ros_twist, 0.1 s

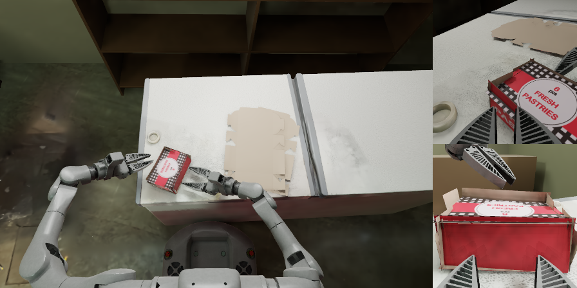R 456 97 34, 34 87 -37, 93 -36 1, 70. L 521 273 96, 41 -75 -52, -88 -48 -1, 23. Camera 68 -1 1304, 40 -3 -92, -2 -100 2

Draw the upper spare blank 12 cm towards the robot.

right_twist: {linear: {x: -0.014, y: -0.037, z: 0.021}, angular: {x: 0.00, y: 0.00, z: 0.00}}
right_gripper: {position: 0.069}
left_twist: {linear: {x: 0.006, y: 0.016, z: 0.042}, angular: {x: 0.00, y: 0.00, z: 0.00}}
left_gripper: {position: 0.024}
